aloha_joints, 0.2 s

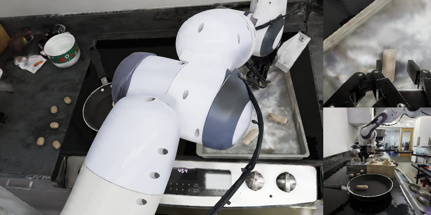R joints -24 61 3 -67 -3 128 -82, 698 -283 27, -1 0 -100, -87 50 1, 46. Camera -4 -208 872, 56 22 -80, 14 -98 -17
[-0.419, 1.070, 0.053, -1.176, -0.044, 2.239, -1.428, 0.52]

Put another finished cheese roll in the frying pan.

[-0.416, 1.105, 0.051, -1.129, -0.047, 2.243, -1.427, 0.08]
